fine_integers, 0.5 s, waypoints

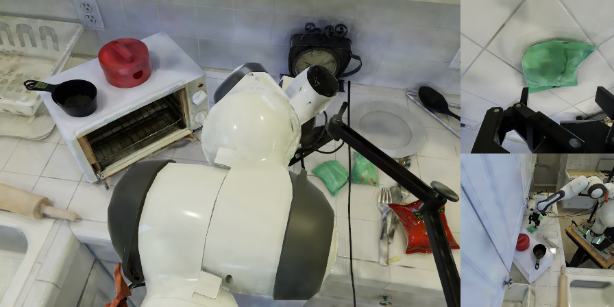R 565 -384 55, 40 11 -91, -24 97 1, 88. Camera 18 -66 840, 55 -23 -80, -38 -92 0
56506,-38429,5520,-3276,26987,815,8760

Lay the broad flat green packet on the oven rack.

56601,-39425,848,-2392,26768,604,8760
